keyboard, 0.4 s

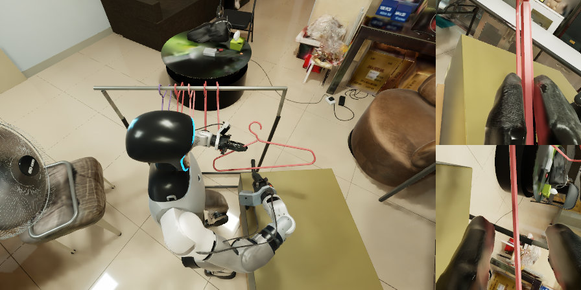R 139 712 353, -22 49 84, -18 -87 46, 36. L 103 678 469, 96 3 -28, -23 -49 -84, 7. Camera 1584, 0 81 58, 100 0 0

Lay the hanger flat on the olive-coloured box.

R> a2 r1 w2 k1 q2 l1 x1 L> r2 s7 i1 e1 x7
